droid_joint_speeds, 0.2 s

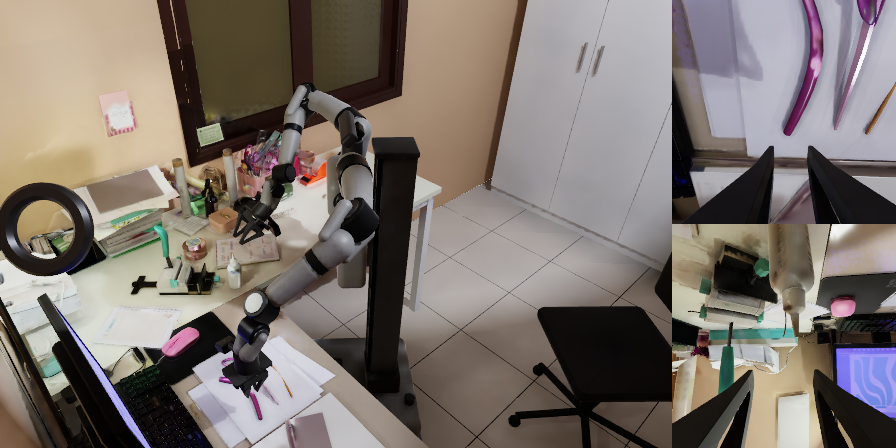R joints -98 51 -113 -134 -85 6 -35, 385 13 179, 67 41 -62, -52 85 0, 45. L joints -84 86 -103 -83 27 19 -52, 304 530 93, 0 0 -100, -76 -65 0, 24. Torso joints 530. Base. Camera 125 1309 1111, -3 -82 -56, -100 4 0

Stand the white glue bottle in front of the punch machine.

[-0.33, 0.35, 0.12, -0.16, 0.21, -0.27, 0.18, 0.49, 0.00, 0.00, 0.00, 0.00, 0.00, 0.00, 0.00, 0.71, 0.000, 0.000, 0.000, 0.00]
